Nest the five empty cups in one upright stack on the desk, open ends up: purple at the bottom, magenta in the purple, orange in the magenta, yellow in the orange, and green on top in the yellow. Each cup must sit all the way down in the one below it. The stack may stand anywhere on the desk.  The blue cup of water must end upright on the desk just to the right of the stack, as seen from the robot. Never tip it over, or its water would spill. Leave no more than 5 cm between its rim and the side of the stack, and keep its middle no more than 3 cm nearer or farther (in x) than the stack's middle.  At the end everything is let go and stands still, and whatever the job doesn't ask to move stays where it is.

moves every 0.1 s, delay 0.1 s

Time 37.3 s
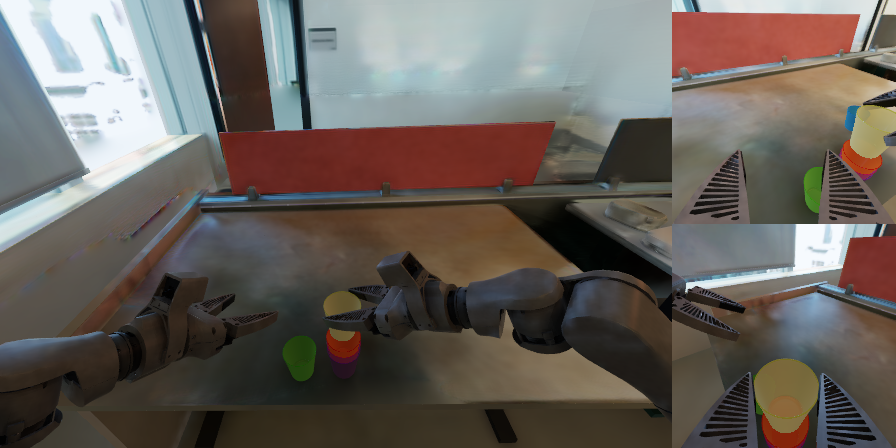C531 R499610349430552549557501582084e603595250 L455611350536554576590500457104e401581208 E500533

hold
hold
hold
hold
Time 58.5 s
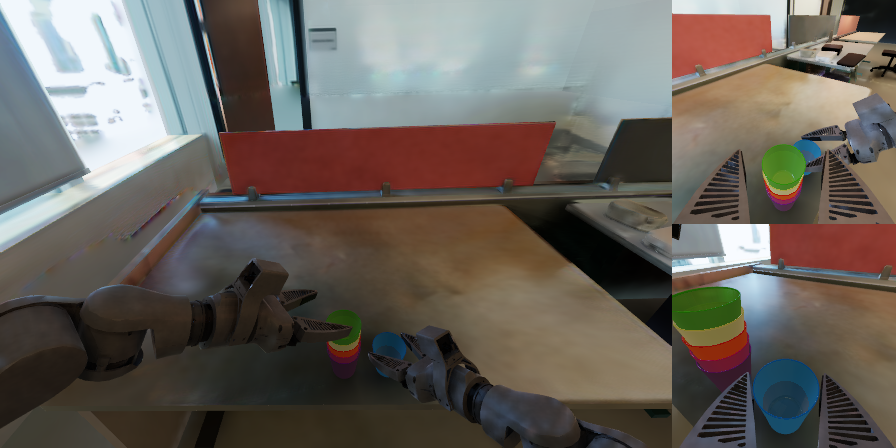C531 R527646351457552574587500550092e591596208 L496608343567554551561500420104e386568236 E500533

hold
hold
hold
R501496499
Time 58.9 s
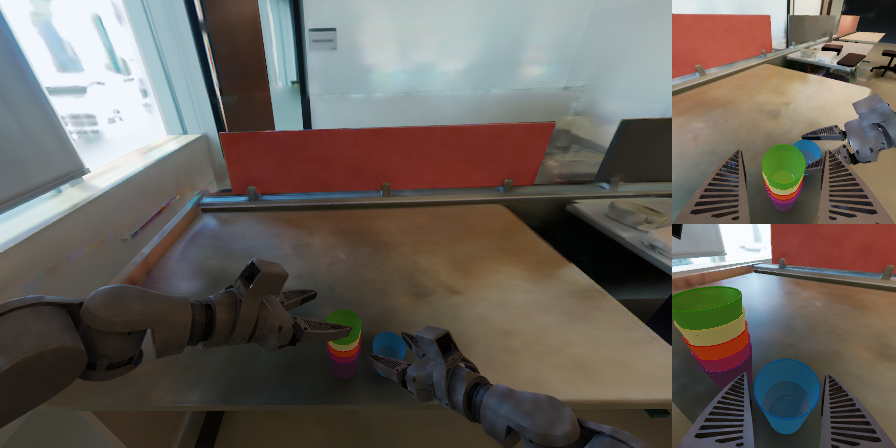C531 R527646351457552573586500551095e591596209 L496608343567554551561500420104e386568236 E500533

R501491499
R503479498
R505473495
R510467488
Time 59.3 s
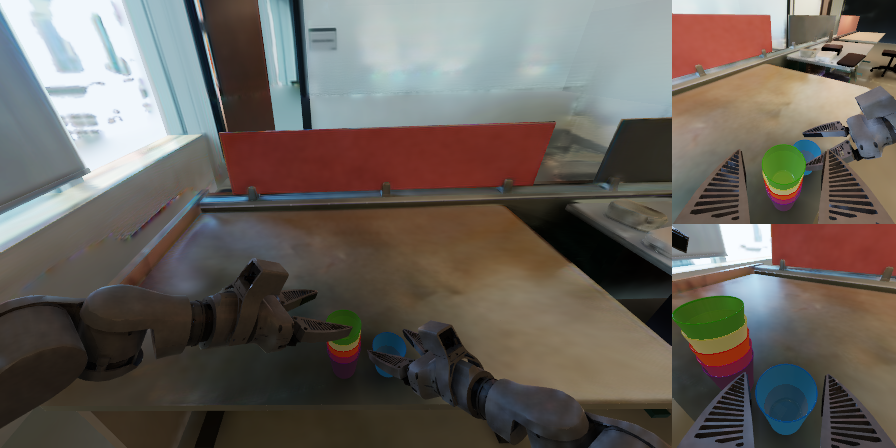C531 R528641350457553573586500551095e592596208 L496608343567554551561500420104e386568236 E500533

R514464482
R515469478
R515474476
R508487484
